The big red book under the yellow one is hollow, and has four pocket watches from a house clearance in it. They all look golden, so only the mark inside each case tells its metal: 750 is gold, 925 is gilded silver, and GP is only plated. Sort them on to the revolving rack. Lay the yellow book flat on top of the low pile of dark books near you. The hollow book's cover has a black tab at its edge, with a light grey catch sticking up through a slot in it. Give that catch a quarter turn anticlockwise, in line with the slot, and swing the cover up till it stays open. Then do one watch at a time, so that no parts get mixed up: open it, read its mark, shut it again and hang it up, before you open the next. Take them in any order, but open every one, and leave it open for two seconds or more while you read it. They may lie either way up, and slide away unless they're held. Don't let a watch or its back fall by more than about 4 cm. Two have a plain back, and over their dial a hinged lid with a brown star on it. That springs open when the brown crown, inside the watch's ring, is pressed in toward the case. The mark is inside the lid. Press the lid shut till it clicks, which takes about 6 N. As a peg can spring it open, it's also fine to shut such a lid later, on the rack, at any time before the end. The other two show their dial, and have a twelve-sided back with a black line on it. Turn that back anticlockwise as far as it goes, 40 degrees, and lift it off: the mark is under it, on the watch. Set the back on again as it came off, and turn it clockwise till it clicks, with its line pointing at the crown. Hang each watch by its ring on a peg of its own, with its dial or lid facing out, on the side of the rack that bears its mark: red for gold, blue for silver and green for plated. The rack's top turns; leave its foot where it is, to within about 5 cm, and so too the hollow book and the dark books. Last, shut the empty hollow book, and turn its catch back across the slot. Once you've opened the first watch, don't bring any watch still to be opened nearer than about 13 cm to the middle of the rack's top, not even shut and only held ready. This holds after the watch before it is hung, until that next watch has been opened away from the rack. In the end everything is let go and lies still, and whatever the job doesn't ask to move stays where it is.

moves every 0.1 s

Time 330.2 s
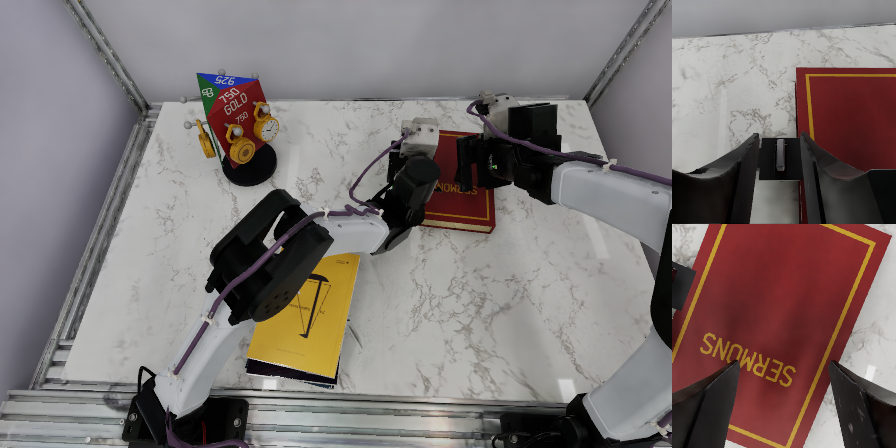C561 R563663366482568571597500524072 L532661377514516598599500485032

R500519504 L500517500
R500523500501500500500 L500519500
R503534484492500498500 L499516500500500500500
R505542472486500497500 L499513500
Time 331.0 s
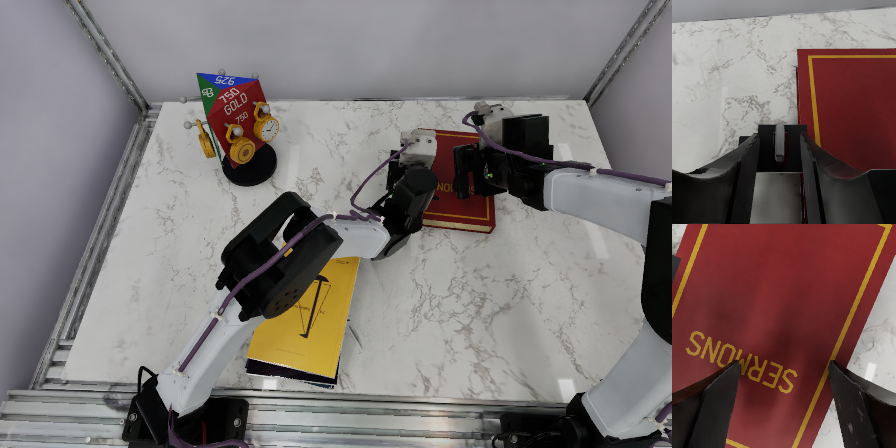C561 R563669365483570569597500524072 L532668377514517598599501485032

R510554451476501495500
R510554451476501495500
R510554452476501495500 L499502500
R510554452476501496500 L499503499
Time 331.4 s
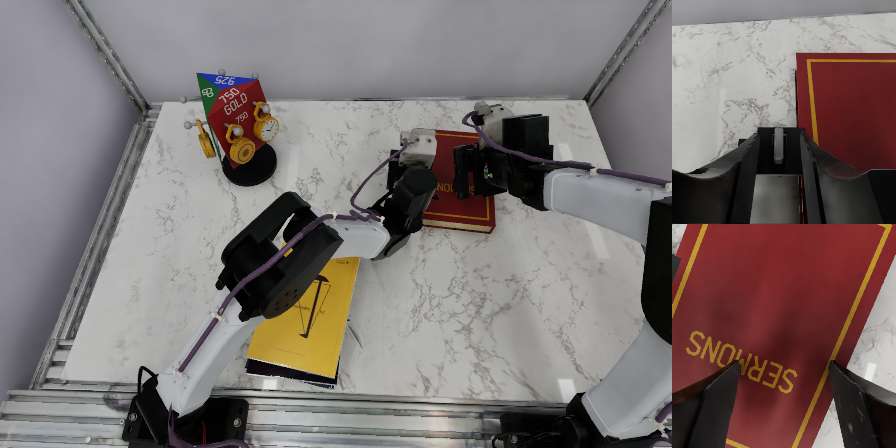C561 R563670365483570569597500524072 L532667377514515598599500485032

R510554452476501496500 L498504499
R510554451476501496500 L498504499
R509554451476501496500 L498504499
R508554451476501496500 L498504499
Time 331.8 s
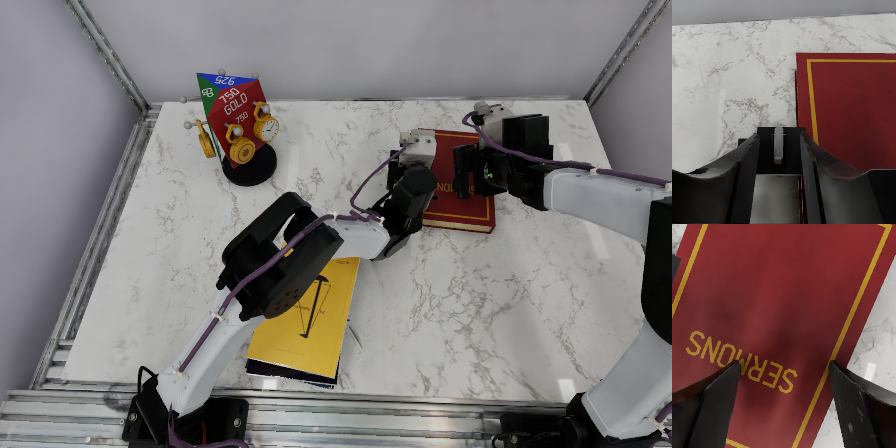C561 R563670365483570569597500524072 L532667377514515598599500485032

R508554451476501496500 L498503499
R509554451476501496500 L499502499
R509554451476501496500
R509554451476501496500
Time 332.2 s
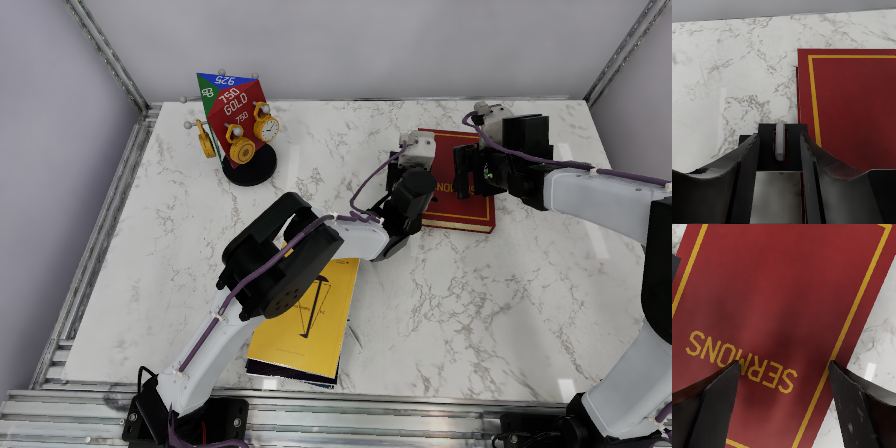C561 R563670365483570569597500524072 L532668377514516598599500485032

R509554451476501496500
R509554451476501496500 L500500500500500500468
R509554451476501496500 L500500500500500500468
R508554451476501496500 L500500500500500500479
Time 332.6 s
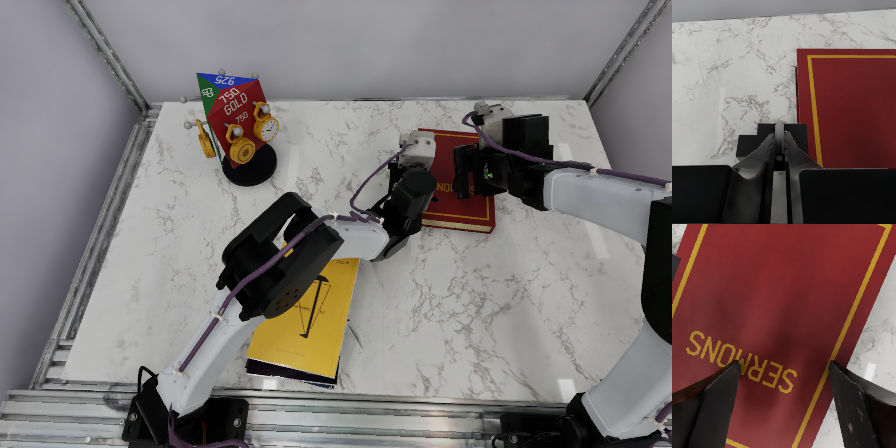C561 R563670365483570569597500524072 L532668377515516598599500485007

R509554451476501496500 L500500500500500501494
R509554451476501496500 L499500500500500501494
R509554451476501496500 L499499500500500500494
R509554451476501496500 L497500501499503501494
R509554451476501496500 L494500502499505501494
R509554451476501496500 L496500501499511501494
R509554451476501496500 L497500500499515501494
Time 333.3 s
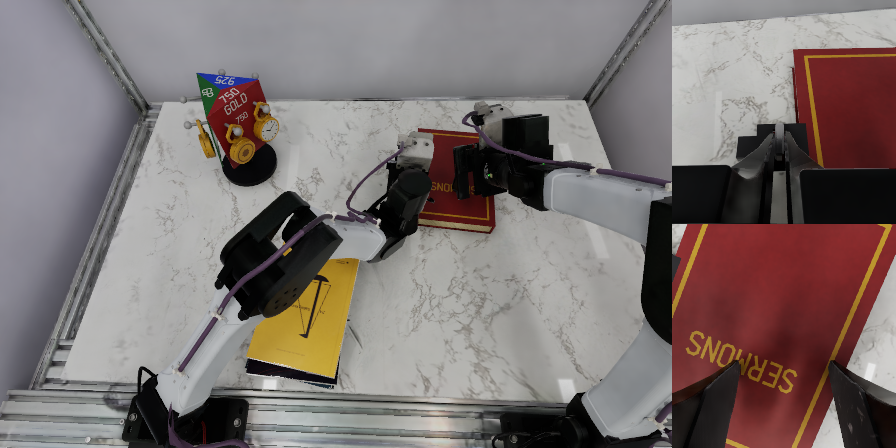C561 R563670365483570569597500524072 L532668377520514597598500480007

R509554451476501496500 L498500499498520501494
R509554451476501496500 L498500498498523502494
R509554451476501496500 L498500497498527502494
R509554451476501496500 L499501496498530502494
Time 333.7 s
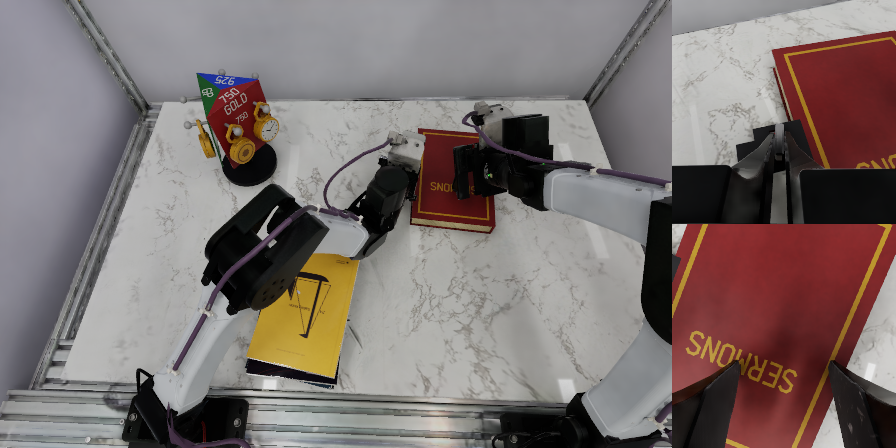C561 R563670365483570569597500524072 L532668376541514590591500458007

R508554451476501496500 L499501496498533502494
R509554451476501496500 L500501495498535503494
R509554451476501496500 L501502496497536503494
R509554451476501496500 L502502498496537504494
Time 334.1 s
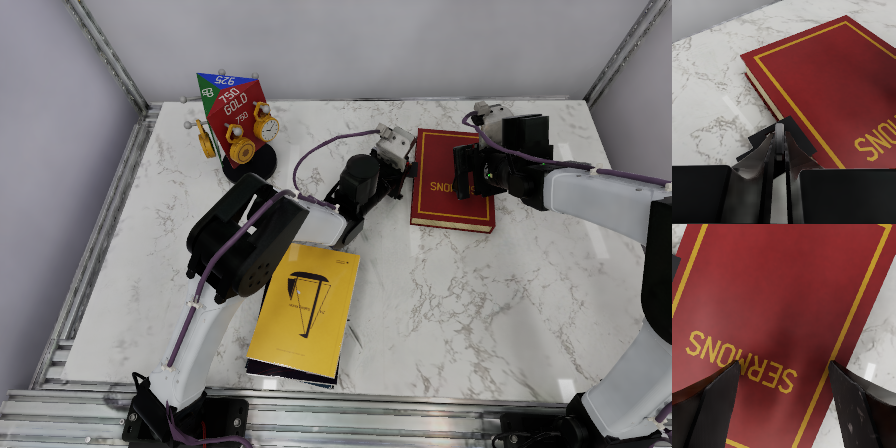C561 R563670365482570569597500524071 L533668376567514573574500432007

R509554451476501496500 L501502498496537504494
R509554451476501496500 L500502498496538504494
R509554451476501496500 L500499498497538502494
R509554451476501496500 L499497498498538501494
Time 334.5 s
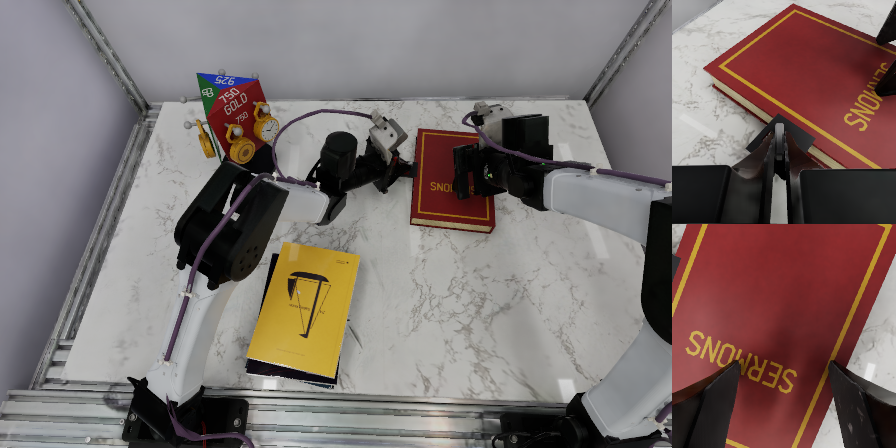C561 R563670365482570569597500524071 L533668376586516548549500413007

R509554451476501496500 L499495498499537500494
R509554451476501496500 L498492498499537500494
R509554451476501496500 L497491498500534499494
R509554451476501496500 L496490498500532499494
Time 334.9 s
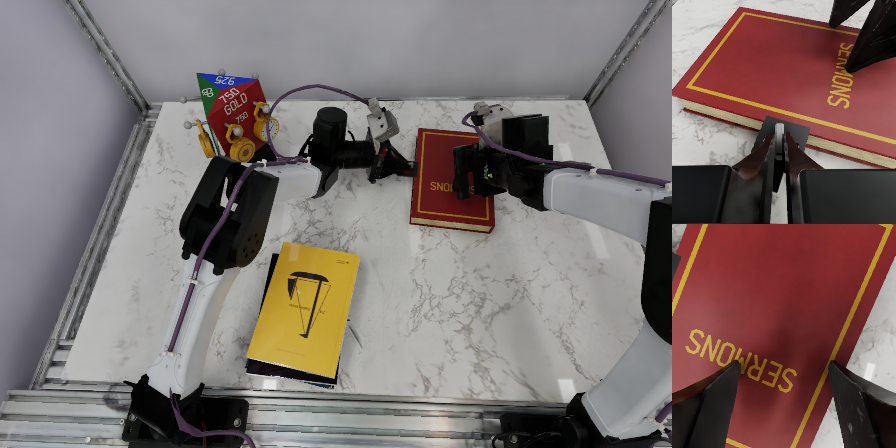C561 R563670365483570569597500524071 L534668375598516515515500401007

R509554451476501496500 L498489494500529499494
R509554451476501496500 L500488493500527499494
R509554451476501496500 L500494495500520500494
R508554451476501496500 L500500497500515501494
